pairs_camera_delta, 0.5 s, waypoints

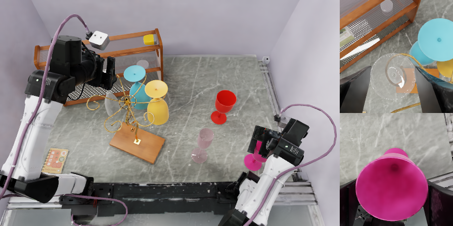R 355 144 869, 14 -2 99, 95 29 -13, 89. L -215 -130 761, 31 -38 87, 92 35 -18, 71. Camera 949, 2 -51 -86

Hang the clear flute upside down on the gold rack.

R: position x=+6 y=-5 z=-3 rotation rx=+1.0 ry=+1.7 rz=-1.0 grip=+1 | L: position x=+3 y=+3 z=+5 rotation rx=+1.9 ry=+1.3 rz=-0.2 grip=-14
